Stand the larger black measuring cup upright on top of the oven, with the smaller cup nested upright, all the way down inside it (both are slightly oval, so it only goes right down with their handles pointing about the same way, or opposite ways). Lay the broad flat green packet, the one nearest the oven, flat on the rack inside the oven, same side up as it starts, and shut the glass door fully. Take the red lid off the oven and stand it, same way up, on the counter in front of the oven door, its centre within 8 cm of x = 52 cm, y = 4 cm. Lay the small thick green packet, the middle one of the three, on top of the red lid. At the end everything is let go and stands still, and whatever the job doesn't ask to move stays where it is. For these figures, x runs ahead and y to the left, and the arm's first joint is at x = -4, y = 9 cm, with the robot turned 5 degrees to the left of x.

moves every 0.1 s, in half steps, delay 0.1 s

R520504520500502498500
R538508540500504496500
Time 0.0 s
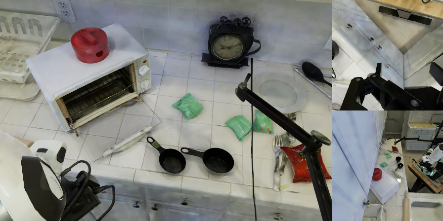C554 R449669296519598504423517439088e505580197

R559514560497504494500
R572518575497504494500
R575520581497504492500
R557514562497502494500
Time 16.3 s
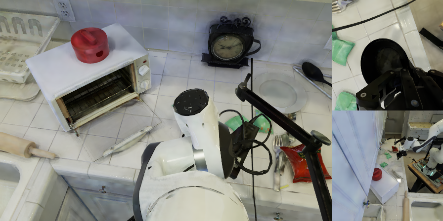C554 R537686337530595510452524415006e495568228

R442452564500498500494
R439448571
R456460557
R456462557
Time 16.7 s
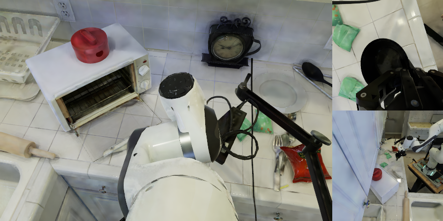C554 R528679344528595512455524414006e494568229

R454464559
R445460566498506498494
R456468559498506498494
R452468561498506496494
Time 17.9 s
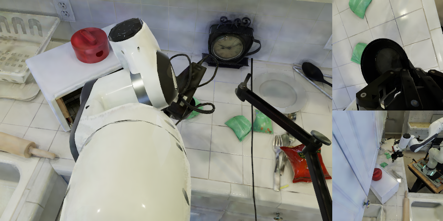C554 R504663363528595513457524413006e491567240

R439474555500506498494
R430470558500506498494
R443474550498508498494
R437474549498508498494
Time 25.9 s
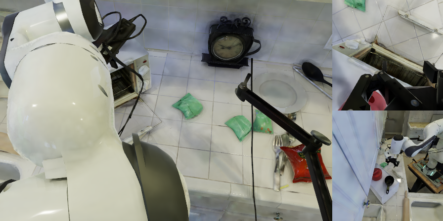C554 R457652389514599510452515413073e479573267

R562538499504508520500
R564540501504510520512
R563544503504512522512
R569550509506514523512
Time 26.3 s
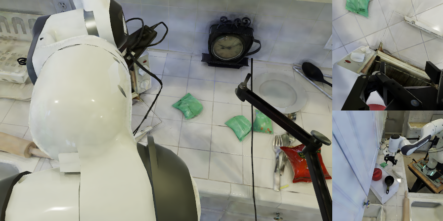C554 R468657391509599510450513415080e481573268

R559544508506512521500
R563550509506514521500
R564554511508516521500
R570560515508518523500
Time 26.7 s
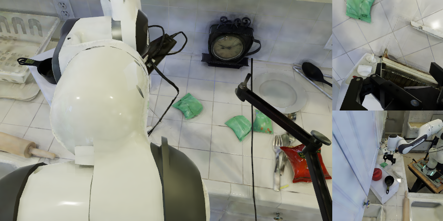C554 R477663393503599511445510417088e484574269

R560550512508516519500
R562552512508518521500
R564554513510518521500
R570558517512520523500
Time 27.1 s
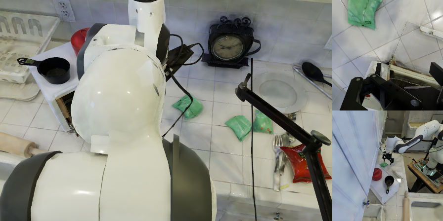C554 R486671396496599513440508420088e486575272

R562550512510518519500
R566552511510520519500
R566554513512522521500
R572558517514524521500
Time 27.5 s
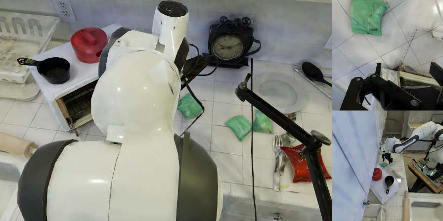C554 R495678399490598516435505424088e488577276

R566550511512522517500
R570554511512522517500
R570554513514524519500
R574558516516526518500
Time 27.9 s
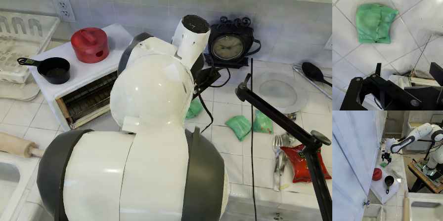C554 R504686402483596521429503429088e491579280

R568550511514524517500
R563546509513522513500
R553538508513520513500
R547530511513518511500
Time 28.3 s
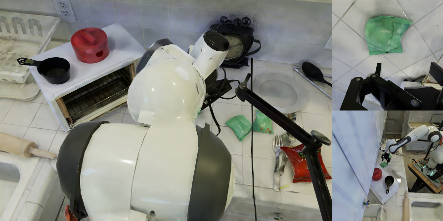C554 R512693404479594526424501435088e493582284

R543526510511518511500
R541522508509516509500
R537516508509516507500
R535514508509516507500
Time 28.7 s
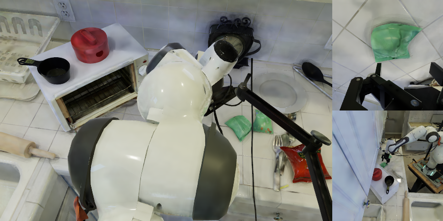C554 R516698405476592530422500438088e495584286

R533512509509514507500
R533512509509514507500
R535512508509514505500
R531510507509514505500
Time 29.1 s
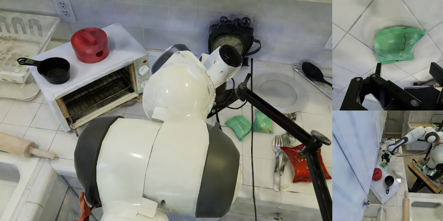C554 R518699405475592531421499439088e497585287

R527506505506514503500
R523502504506512503500
R521500504506512503500
R520498502506512503500
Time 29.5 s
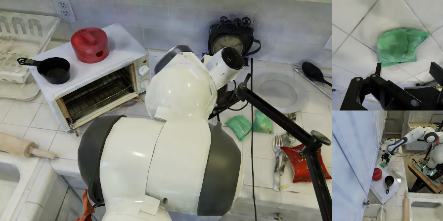C554 R519701406475591533420499440088e497586288

R522500502506512501500
R520502498504508502500
R512502495
R503502492
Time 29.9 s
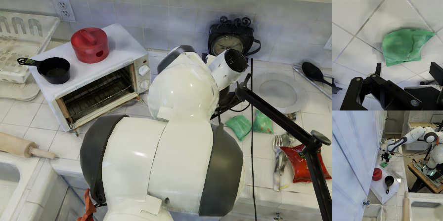C554 R522700407475590536418500443088e498586288

R497502492
R495500492
R495498494
R498496496
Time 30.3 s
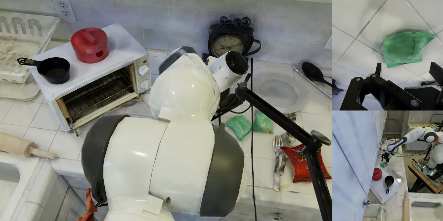C554 R522701407475590536417500444088e498586288

R500494496
R500494496
R500494496
R500494496
R500496496
hold
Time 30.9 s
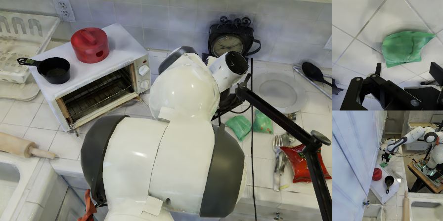C554 R522701407475590537417500444088e498586288

hold
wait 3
R500516504
R499532506500502500500
R499542508
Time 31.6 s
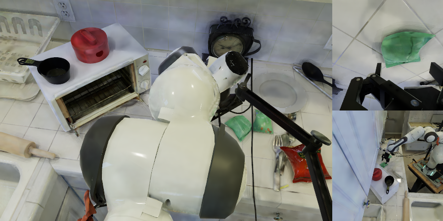C554 R522701406475590536417500444088e498586288

R499550512500504500500
R499548514
R500544516
R500538516
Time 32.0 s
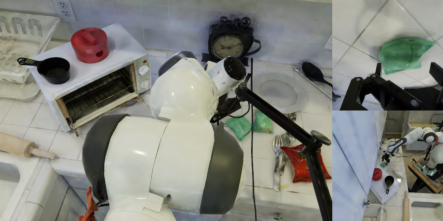C554 R522706405475590536417499445088e498587289

R500534518
R502532518
R502532518
R502526518
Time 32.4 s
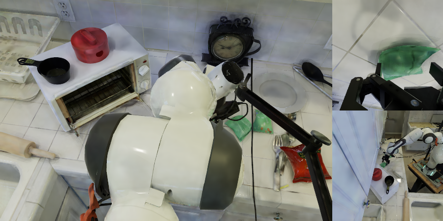C554 R521710405476590536417499445088e499588291

R502518518
R504514518502502500460
R504510518502502500460
R504510518502502500460
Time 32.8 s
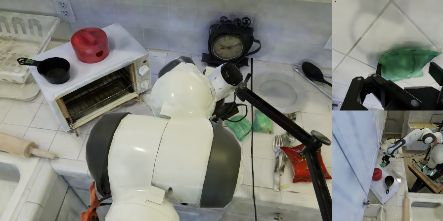C554 R521711405476590536417499445081e499589292

R502510518502502500460
R502510516502502502460
R502510516502500502460
R503510512500500502460
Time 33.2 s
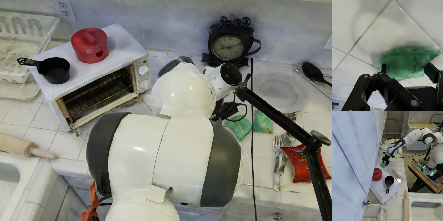C554 R521711406476590537416500445072e499589292

R503510508
R502510502
R500510498
R500508496
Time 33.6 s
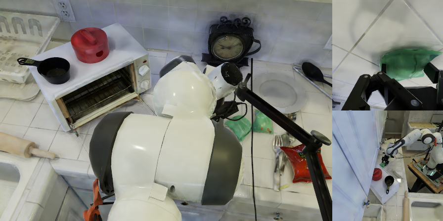C554 R522711408476590537416500446072e499590293

R500482496
R500458496
R500416496
R499374494
R492340485
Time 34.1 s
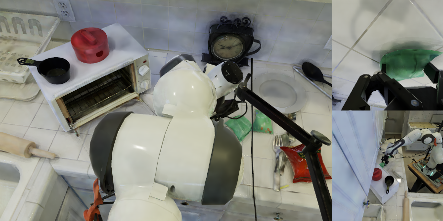C554 R522709409476589538416501445072e499590292

R485320473498502500490
R482358466
R456406448498502504490
R435450432501502506490
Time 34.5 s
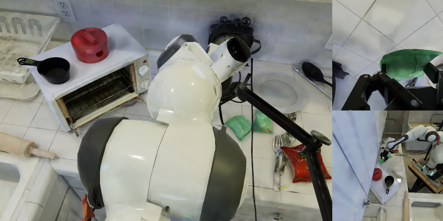C554 R521689412475588540417502444072e498584285

R421476422501502506490
R407488419507502507490
R403490420511500507490
R403492418513500507490
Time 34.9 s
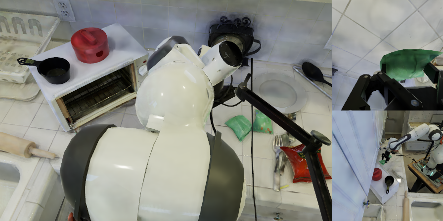C554 R511688406471586542417499445072e495580280

R405490419513498507490
R405486423515498506490
R406484425515498506490
R406482429515500506490
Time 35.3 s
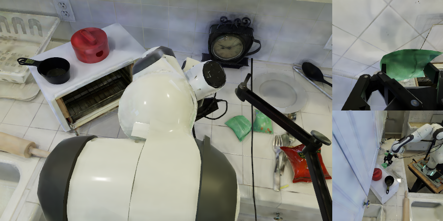C554 R497690400467582547417499444072e492577275

R404480432515500506490
R405478436515498505490
R405474440515498505490
R408472443515498505490
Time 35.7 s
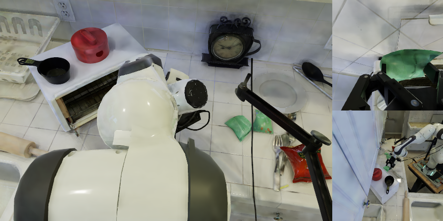C554 R482692395463577552417498444072e489575271

R414472447515498505490
R439472452510498503490
R449472457508498501490
R460472462508500501490
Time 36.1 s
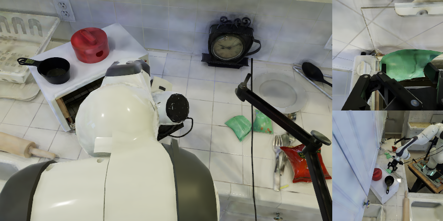C554 R469691392459572556418498443072e486574269

R462472464508500501490
R464472464508500501490
R470474465508498499490
R477472468506498499490
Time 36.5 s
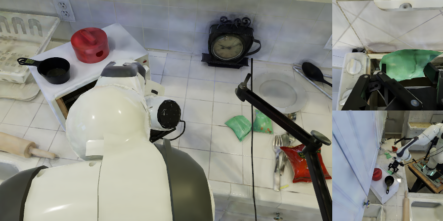C554 R463691390458569558418498443072e485573268

R481474468
R483472470506500499490
R483474470
R483474470
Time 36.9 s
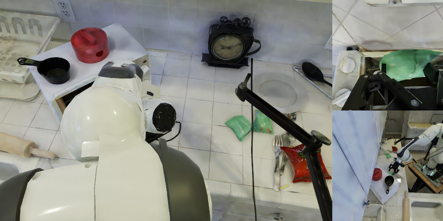C554 R460691390457568559418498442072e484573268

R489474469
R495474470
R499474472
R503474474
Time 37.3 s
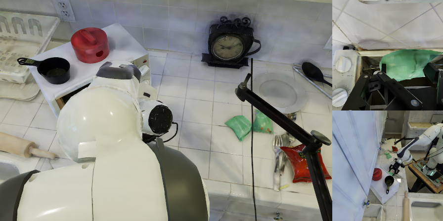C554 R458691389457568560418498442072e483573267

R503474474
R501474476
R502476484
R501482492
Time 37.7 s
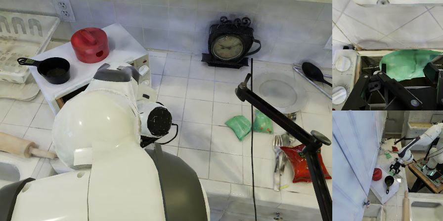C554 R458689386457568560418500442072e483572265

R504490498
R502498502
R503504506
R499506506
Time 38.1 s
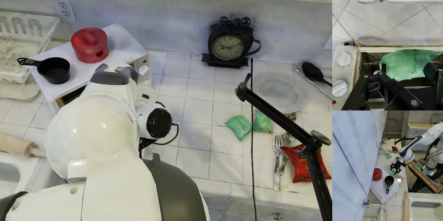C554 R458687385458567561418501442072e483571262

R499506506
R497506506
R497506506
R497506506
R497504506
R499502506
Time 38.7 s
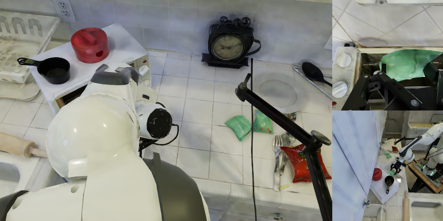C554 R458687385458568560418501442072e483571262

R499498508
R499498508
R499498506
hold
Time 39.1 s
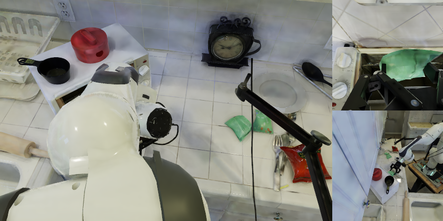C554 R458688385458568560418500442072e483571263

hold
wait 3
R488498515502500502490
R477498533504500504490
R461500554507500505490
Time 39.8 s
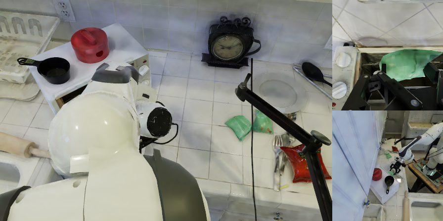C554 R457687386457567561418500442072e483572264

R449504572509500505490
R454508563508498503490
R453510569508498501490
R451510573510498501490
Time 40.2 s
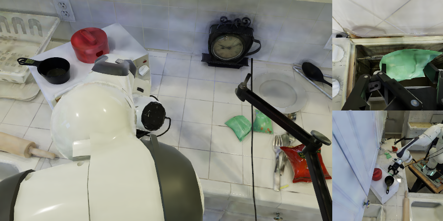C554 R451686394454563563418498443072e482574270

R461508564508500501490
R455510569508500501490
R453512573508500499490
R453514573508500499490
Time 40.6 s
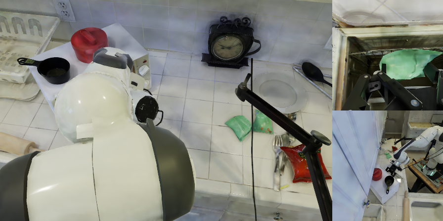C554 R444687404452559565418497442072e481578277

R455520569508500497490
R464526560506502495490
R473528553503502494490
R486522536501502494490
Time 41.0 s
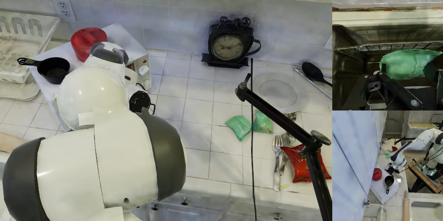C554 R437688412450556566419497441072e479582284

R494514523501502494490
R501508512501502492516
R505502506501502492516
R504500502501502492516
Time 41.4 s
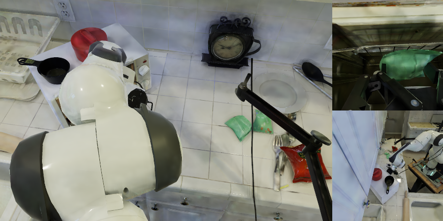C554 R436690416450556566419497442074e478585288

R504502500501502492511
R509494489
R514484478
R530474459498500498500
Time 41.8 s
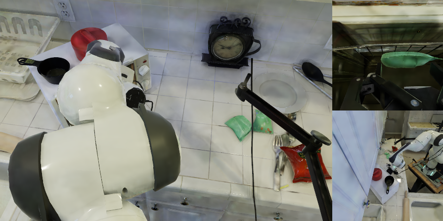C554 R436690416453557567418500442088e478585288

R544464437496500496500
R555462414491500495500
R560464399489498495500
R557468395487498495500
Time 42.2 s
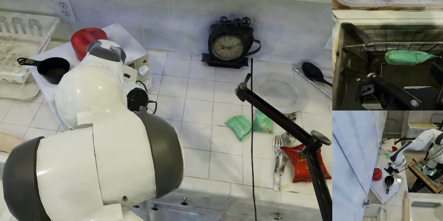C554 R441688412455559567418502443088e479582284

R543478413490498497500
R536482420490498499500
R531488428490498499500
R527490433490498501500
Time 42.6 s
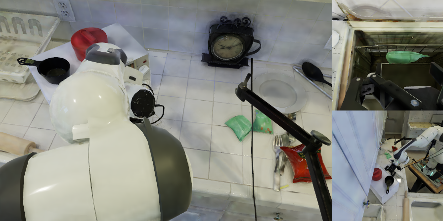C554 R447684404457563565418503443088e480577276

R526490439490498501500
R522490443492498501500
R519490448492498501500
R517490452492498503500
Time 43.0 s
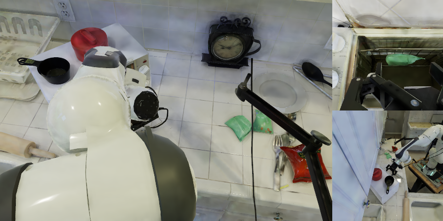C554 R450684400458565563418503443088e481575272

R517492454492498503500
R517492454492498503500
R514492458494498503500
R510492463494498503500
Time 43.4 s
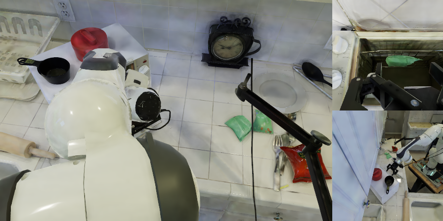C554 R452683396459566562418503443088e481574269

R507494467494498505500
R505496469494498505500
R503496472494498505500
R503496474496498504500
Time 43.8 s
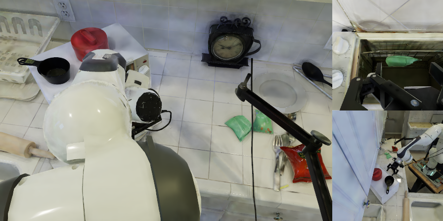C554 R453683395459567562418502443088e482573267

R501494476
R500494482
R499496490
R496498496
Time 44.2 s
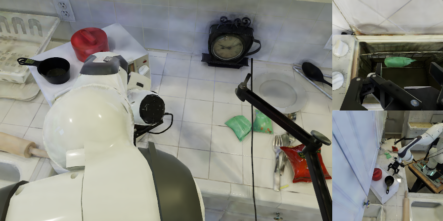C554 R454683392457567561418500442088e482572265

R496500500
R496502502
R498504504
R500504504
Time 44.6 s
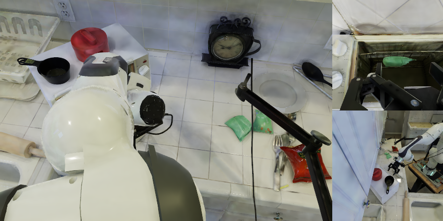C554 R453682391457567561418500442088e482572264

R501504506
R501504506
R500504504
R500504504
R500504504
R520508496498500498490
R539512488498500498490
